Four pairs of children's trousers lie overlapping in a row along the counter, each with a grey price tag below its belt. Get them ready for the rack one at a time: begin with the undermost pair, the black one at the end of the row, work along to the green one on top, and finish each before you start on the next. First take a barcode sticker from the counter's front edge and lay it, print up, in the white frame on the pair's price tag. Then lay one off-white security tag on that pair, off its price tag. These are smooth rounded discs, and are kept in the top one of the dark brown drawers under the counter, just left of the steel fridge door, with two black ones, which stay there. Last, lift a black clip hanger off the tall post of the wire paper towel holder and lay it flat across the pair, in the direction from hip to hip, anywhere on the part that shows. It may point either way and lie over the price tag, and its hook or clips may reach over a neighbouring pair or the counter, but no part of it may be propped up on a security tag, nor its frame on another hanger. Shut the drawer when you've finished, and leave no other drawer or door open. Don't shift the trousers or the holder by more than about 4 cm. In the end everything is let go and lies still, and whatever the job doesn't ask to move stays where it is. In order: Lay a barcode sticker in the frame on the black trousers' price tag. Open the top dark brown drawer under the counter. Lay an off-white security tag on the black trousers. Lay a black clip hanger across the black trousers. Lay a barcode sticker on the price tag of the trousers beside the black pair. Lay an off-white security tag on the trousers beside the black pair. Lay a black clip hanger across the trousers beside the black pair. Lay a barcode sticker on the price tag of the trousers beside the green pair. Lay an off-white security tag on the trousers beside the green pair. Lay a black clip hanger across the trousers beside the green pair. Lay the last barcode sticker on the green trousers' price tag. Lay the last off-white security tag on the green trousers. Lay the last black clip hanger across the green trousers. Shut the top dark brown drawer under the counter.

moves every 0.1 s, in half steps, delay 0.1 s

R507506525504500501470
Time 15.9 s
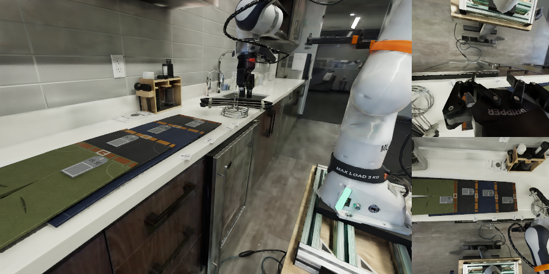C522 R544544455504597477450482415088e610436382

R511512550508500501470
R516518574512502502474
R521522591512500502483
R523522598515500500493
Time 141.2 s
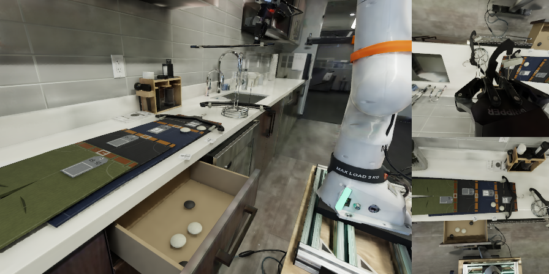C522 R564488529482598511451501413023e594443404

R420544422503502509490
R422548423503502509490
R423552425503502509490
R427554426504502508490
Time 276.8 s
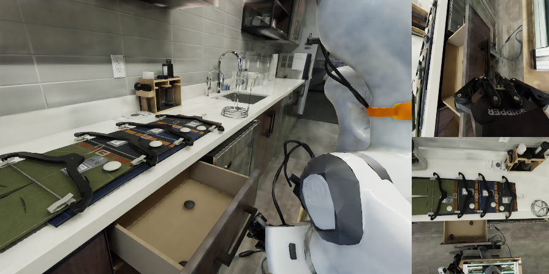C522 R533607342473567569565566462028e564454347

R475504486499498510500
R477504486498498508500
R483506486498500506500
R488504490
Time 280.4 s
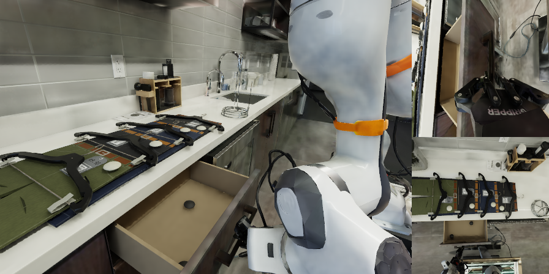C522 R526615349469566568562569462020e558460346

R502500501500500500485
R500500500500500500486
R500500500500500500486
R500500500500500500486
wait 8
R477500514
R453500529
R430500543
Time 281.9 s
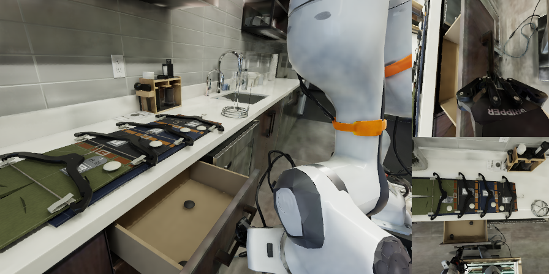C522 R526615349469566568562568462014e557460346

R414500552
R408500557
R408500557
R411500556
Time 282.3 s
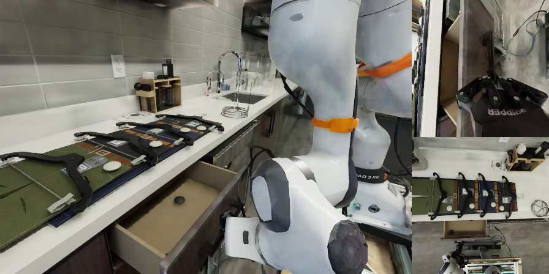C522 R515615355468566568562569462014e555460350

R413500554
R416500553
R414500552
R413500554
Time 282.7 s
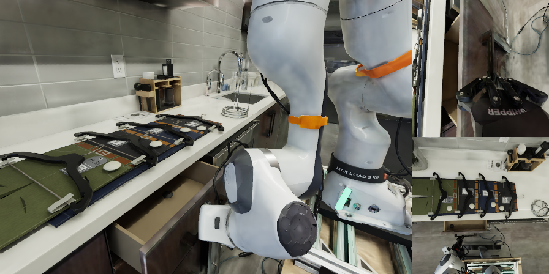C522 R503615363468567567561569461014e552461354

R413500554
R411500556
R411500556
R414500552
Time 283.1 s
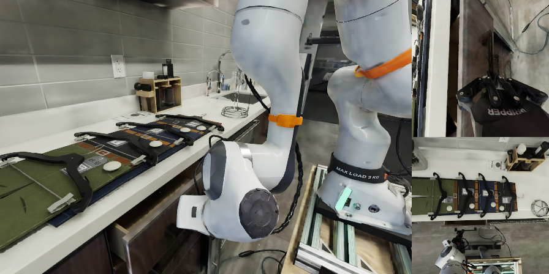C522 R492615369468567567561569461014e549463358

R423500549
R434500542
R453500529
R462500526
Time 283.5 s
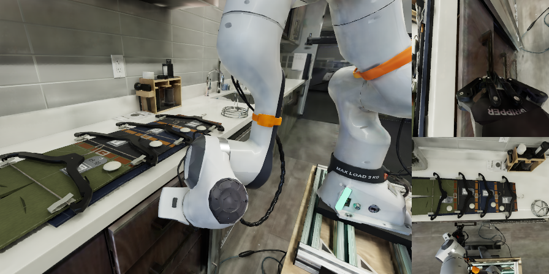C522 R482615375468567567562569461014e547465361

R468500521
R468500521
R468500521
R468500521
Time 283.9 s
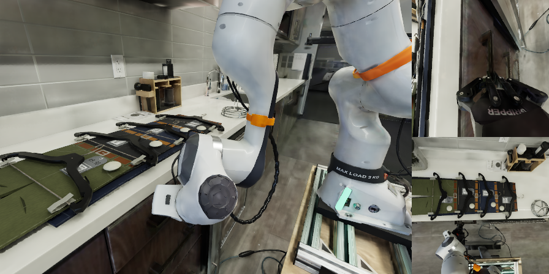C522 R479615378469567568562568461014e546466362

R471500520
R471500520
R473500519
R473500519
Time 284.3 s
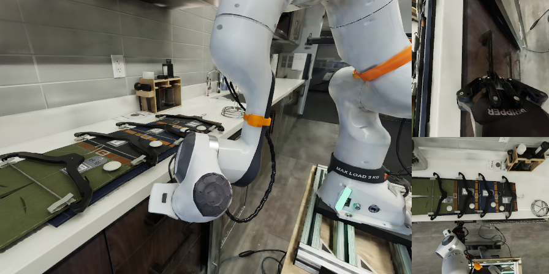C522 R477615379469567568562568461014e545467362

R473500519
R473500519
R473500519
R473500519
R473500519
R473500519
R473500519
R473500519
R473500519
R473500519
R473500519
R473500519
R487498508503500497514
R501496498503500497514
R501496498503500497514
R501496496503500497506
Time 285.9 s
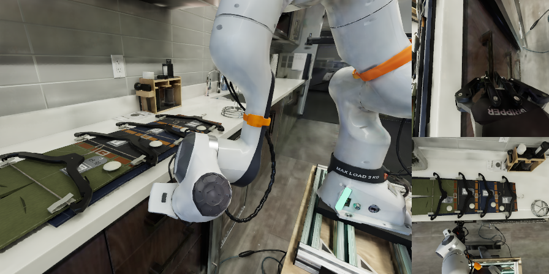C522 R477615379469567568561568461025e545467362

R509478478
R517462461
R527434441
R537406430
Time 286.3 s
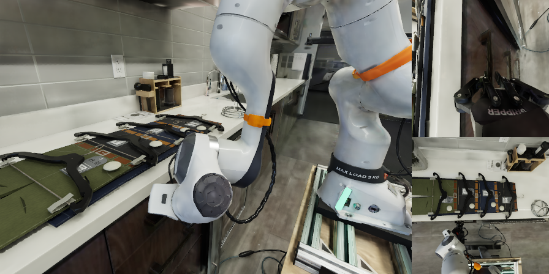C522 R477615377469567567562568460028e546466362

R545374443505500497500
R551352459507498498500
R553338479508498496540
R555334492506500495540
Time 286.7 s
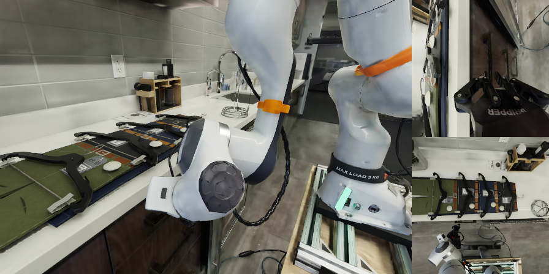C522 R479602367468567567561568460030e554458361

R555334499506500495540
R557336499506500495540
R552380502506500495539
R546422502504500495530
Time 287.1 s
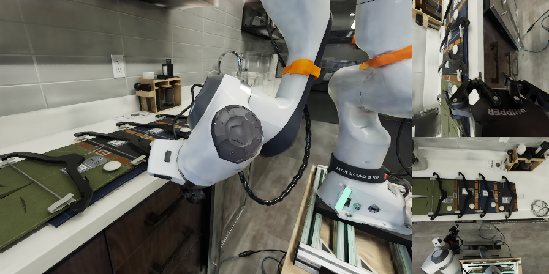C522 R482581366467567567561569461062e568447364

R539462504504500493521
R534482505504502493512
R529490501504502493500
R525488500504502493500
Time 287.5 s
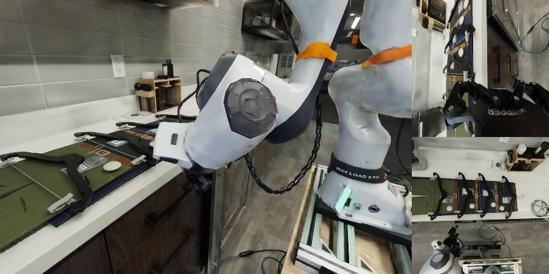C522 R484575366467567567561569461088e575443365

R520486498504500495500
R513486498
R507488498
R504494499
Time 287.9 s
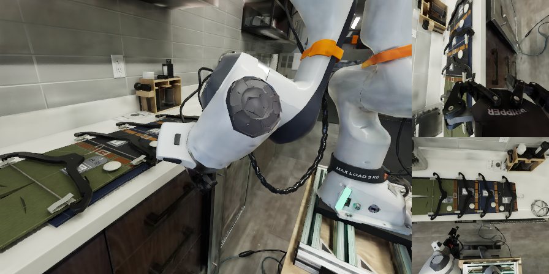C522 R487574366469567568562568462088e576443365

hold
hold
hold
R496502499
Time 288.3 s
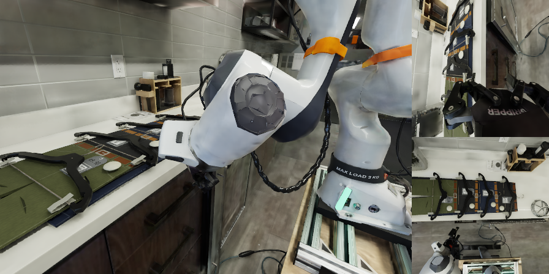C522 R488573366469566568562568462088e578442365

R496502499
R496502499
R496502499
R496502499
R496502499
R496502499
R496502499
R496502499
R496502499
R496502499
R496502499
R496502499
R498504499
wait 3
